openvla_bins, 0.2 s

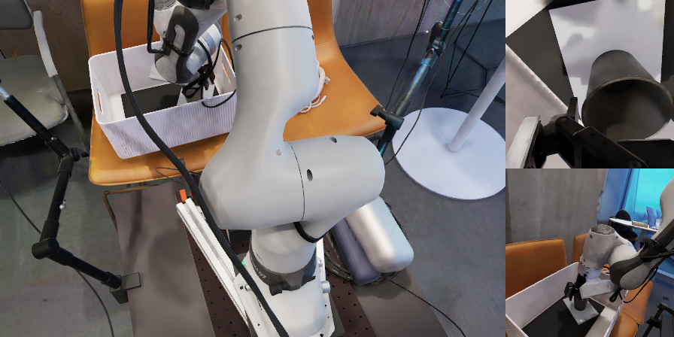R -183 -254 1265, 6 40 91, -97 -19 15, 87. Camera 940, 0 -58 -81

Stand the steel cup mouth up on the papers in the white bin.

128 124 122 128 128 128 255
